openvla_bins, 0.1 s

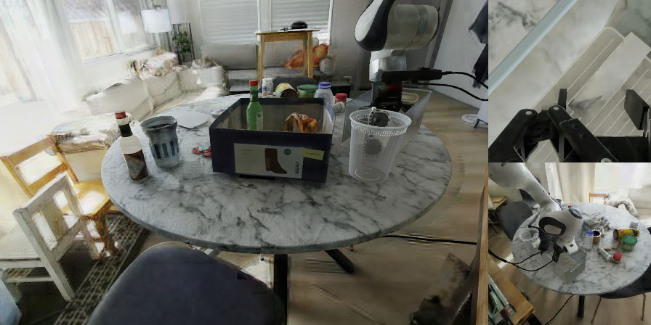R 403 -65 722, 3 100 9, -100 2 9, 61. Camera 339, -6 -87 -49

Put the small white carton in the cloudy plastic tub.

128 128 128 128 128 128 178
